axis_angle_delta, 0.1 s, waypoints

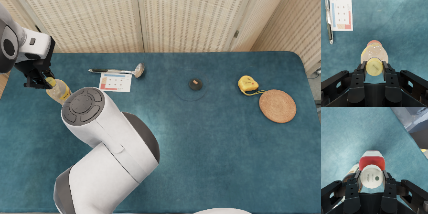R 352 110 221, 0 -1 -100, -77 64 -1, 38. L 562 370 254, 0 -1 -100, -100 0 0, 28. Camera 228 -9 839, 39 2 -92, 3 -100 -1

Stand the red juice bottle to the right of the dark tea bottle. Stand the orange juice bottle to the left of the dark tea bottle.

right position: 0.1 0.3 0.2; rotation: 0.47 0.22 0.85 1.5; gripper: 0.0
left position: -0.3 0.0 0.5; rotation: 0.95 0.02 0.30 0.5; gripper: 0.0
